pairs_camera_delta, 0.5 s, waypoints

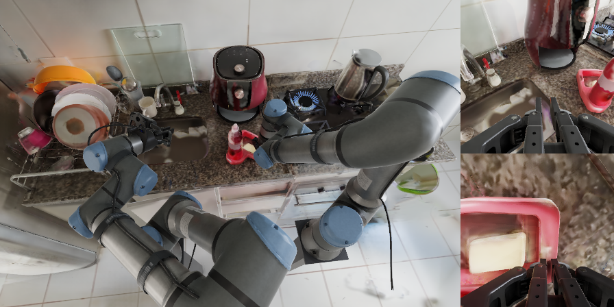R 148 12 1093, -5 57 82, 78 53 -33, 6. L -229 -86 882, 41 -32 85, 87 42 -26, 13. Camera 968, -2 -51 -86

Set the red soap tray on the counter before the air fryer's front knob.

R: position x=+3 y=-7 z=-17 grip=+24 | L: position x=+0 y=+0 z=+0 rotation rx=-0.1 ry=+0.0 rz=+0.0 grip=-1
